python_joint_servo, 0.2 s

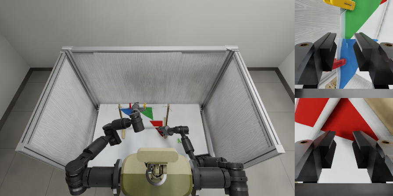R joints -75 101 81 -62 9 56 50, 496 -70 36, 33 33 -88, -62 -63 -47, 24. L joints -142 -109 155 -105 -9 130 10, 493 120 480, 58 2 -81, -80 -14 -58, 24. Camera -124 26 1543, 56 2 -83, 1 -100 -1
right.servo_j([-1.312, 1.758, 1.422, -1.090, 0.163, 0.982, 0.880])
right.gripper.move(0.024)
left.servo_j([-2.481, -1.900, 2.703, -1.830, -0.153, 2.262, 0.178])
left.gripper.move(0.024)

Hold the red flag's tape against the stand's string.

right.servo_j([-1.314, 1.754, 1.422, -1.085, 0.171, 0.969, 0.872])
right.gripper.move(0.026)
left.servo_j([-2.477, -1.897, 2.702, -1.831, -0.154, 2.259, 0.179])
left.gripper.move(0.026)
